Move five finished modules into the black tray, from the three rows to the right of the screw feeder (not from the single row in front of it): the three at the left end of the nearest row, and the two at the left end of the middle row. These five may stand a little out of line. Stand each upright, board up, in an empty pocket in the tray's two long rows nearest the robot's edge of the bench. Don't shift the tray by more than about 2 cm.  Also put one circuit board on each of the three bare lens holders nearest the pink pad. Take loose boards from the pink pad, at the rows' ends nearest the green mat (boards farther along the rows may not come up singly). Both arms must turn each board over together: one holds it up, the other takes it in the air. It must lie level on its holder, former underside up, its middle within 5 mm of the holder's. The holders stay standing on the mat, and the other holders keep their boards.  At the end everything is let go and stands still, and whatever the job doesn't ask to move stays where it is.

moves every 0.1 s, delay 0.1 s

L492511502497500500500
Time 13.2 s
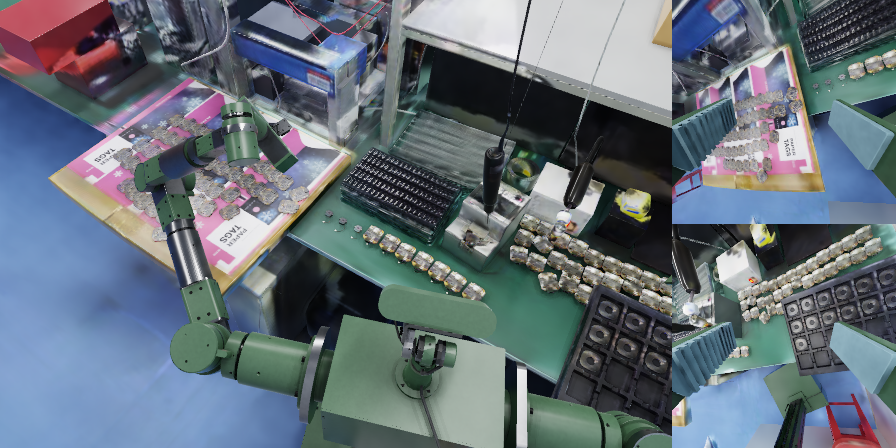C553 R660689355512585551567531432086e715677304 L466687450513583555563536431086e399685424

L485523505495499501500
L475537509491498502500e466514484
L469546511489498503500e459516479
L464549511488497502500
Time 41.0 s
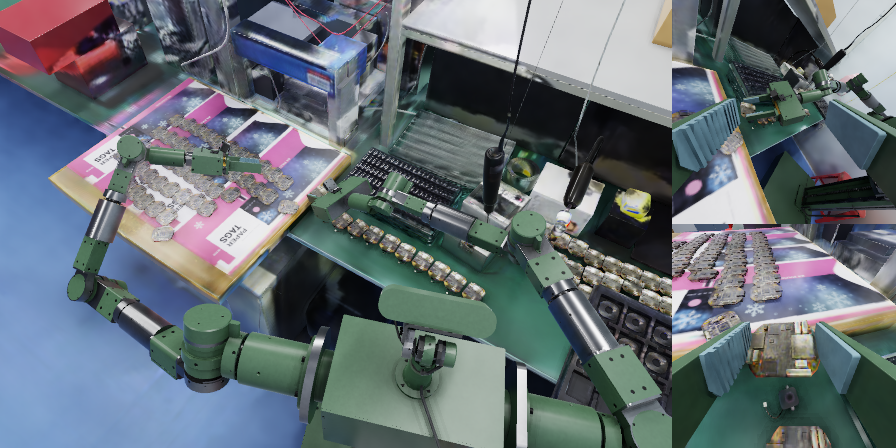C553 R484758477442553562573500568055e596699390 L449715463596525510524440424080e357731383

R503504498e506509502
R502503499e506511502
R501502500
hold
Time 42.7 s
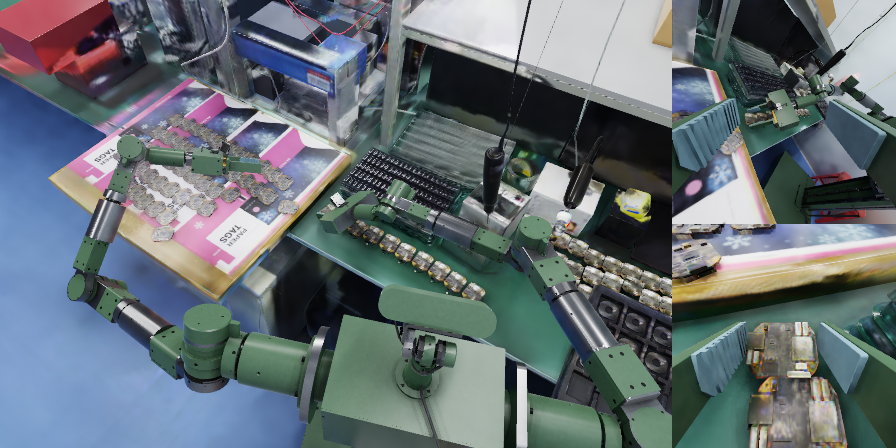C553 R491772471449565556574500568064e600707391 L449715463596525510524440424080e357731383

hold
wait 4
R503486497500500499500
R505472495501500498500
R521466479502502488500
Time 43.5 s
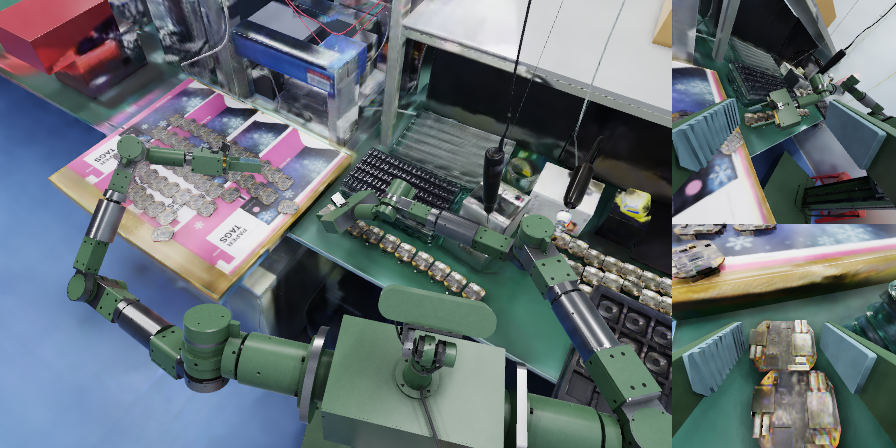C553 R492769470450566556573499568067e601703391 L449715463596525510524440424080e357731383

R537468462502504479500
R544467458503503477500e513448495
R546469457503503477500e511456493
R550475459503502483500
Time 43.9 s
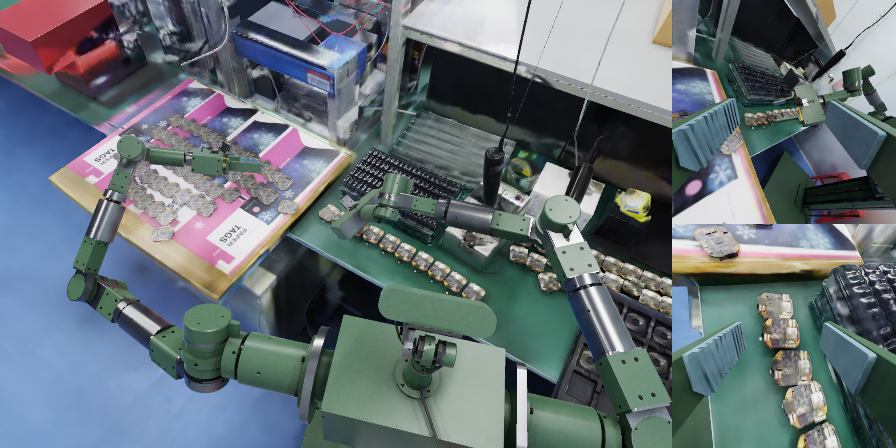C553 R507755455473576559573476564067e606683390 L449715463596525510524440424080e357731383

R552479459503500489500
R558487462503498496500
R560492466504496501500
R563499470505495507500
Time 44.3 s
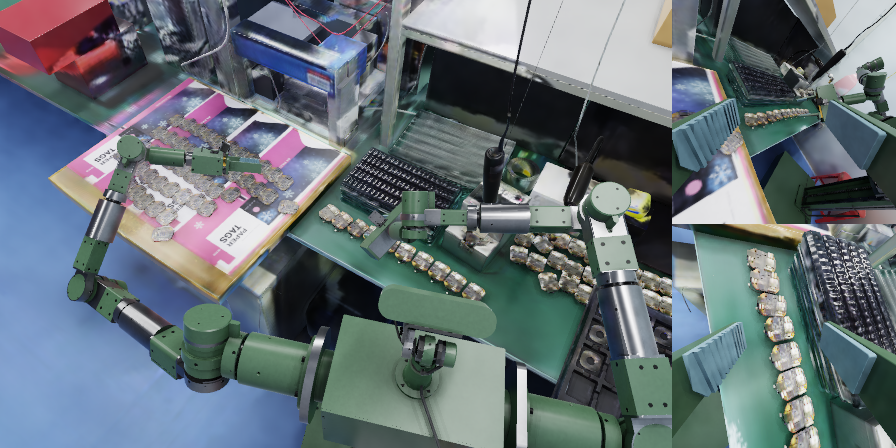C553 R528748437481576562569465564067e623669386 L449715463596525510524440424080e357731383

R563502471505493511500e591506486
R565504471504493512500e597517479
R564505470503494512500
R564505471504493512500
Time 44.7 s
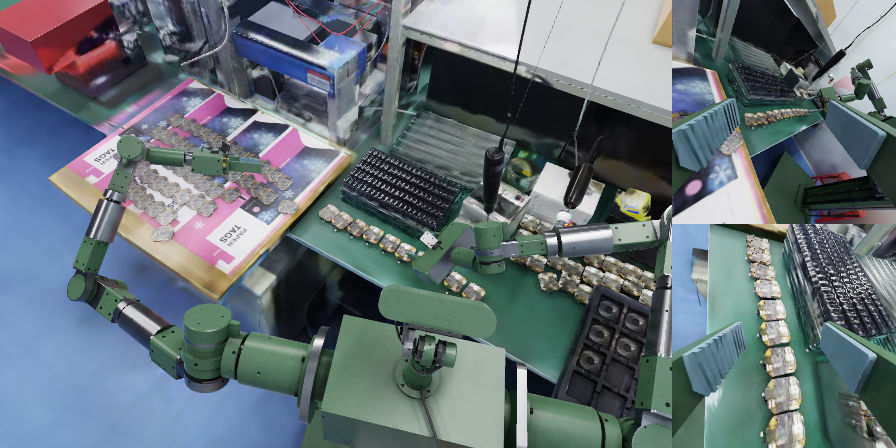C553 R554749424463567564567471568067e659671378 L449715463596525510524440424080e357731383

R564505471504493513500
R567506476502496512500
R569507481501498511500
R569508498498503509504e554510423
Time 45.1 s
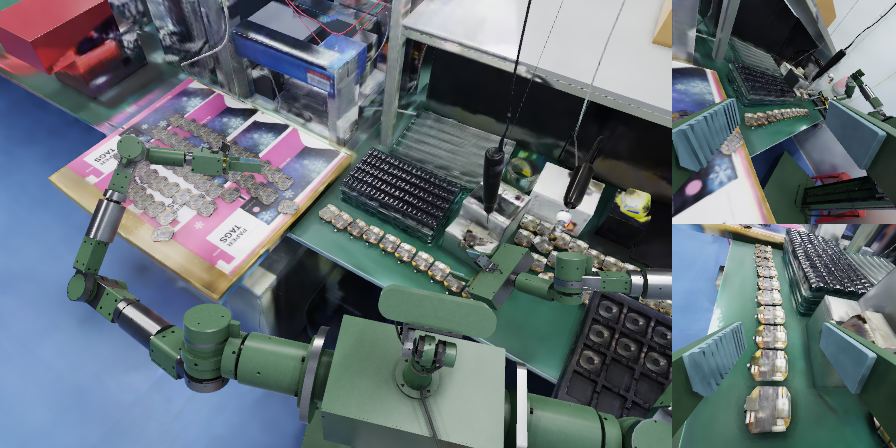C553 R581751412446556563565480574067e695679354 L449715463596525510524440424080e357731383

R567510513495508507505e531496440
R559509530492513503507
R552510540489516500505
R544508544489516500506
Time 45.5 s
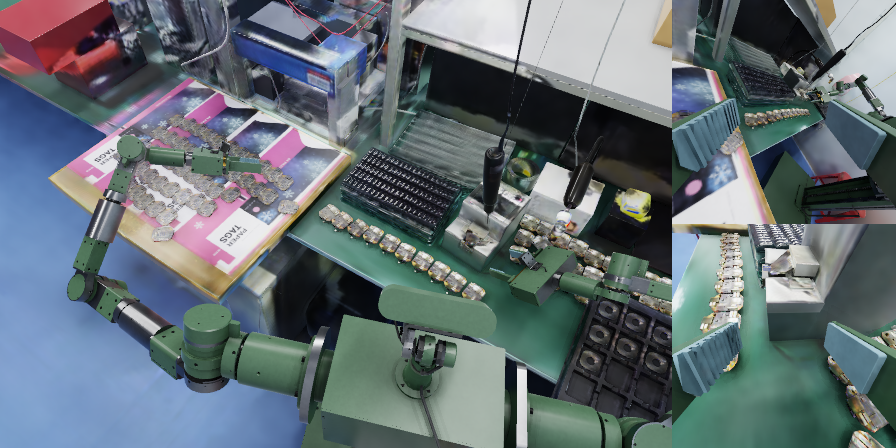C553 R608757420451559564575492565076e707677334 L449715463596525510524440424080e357731383

R543509544489516499505
R531508534491511499500
R520507523494508499500e493498511
R510509511497504500500e501509506
